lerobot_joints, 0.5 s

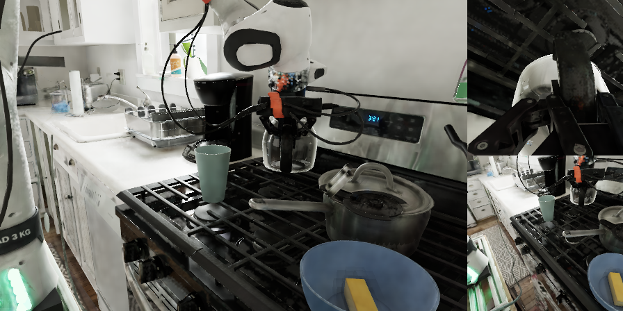R joints -8 10 1 -126 37 150 -76, 618 -42 167, 33 27 -91, -63 78 0, 30. Camera -10 -605 379, 60 75 -28, 78 -63 0
{"j1.pos": -8.0, "j2.pos": 10.3, "j3.pos": 0.7, "j4.pos": -125.7, "j5.pos": 37.1, "j6.pos": 149.5, "j7.pos": -75.8, "grip.pos": 34}

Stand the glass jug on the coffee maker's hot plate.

{"j1.pos": -5.4, "j2.pos": 8.1, "j3.pos": 1.4, "j4.pos": -129.5, "j5.pos": 37.3, "j6.pos": 153.4, "j7.pos": -70.7, "grip.pos": 0}
